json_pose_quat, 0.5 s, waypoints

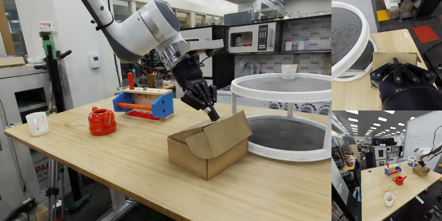R 516 -242 132, -20 -62 -76, -96 28 3, 0. Camera 4 -434 326, 79 53 -30, 53 -84 -8
{"arm": {"position": [0.516, -0.242, 0.132], "rotation": [0.285, 0.565, -0.749, 0.198], "gripper": 0.000}}

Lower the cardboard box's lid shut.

{"arm": {"position": [0.515, -0.247, 0.099], "rotation": [0.277, 0.557, -0.756, 0.202]}}
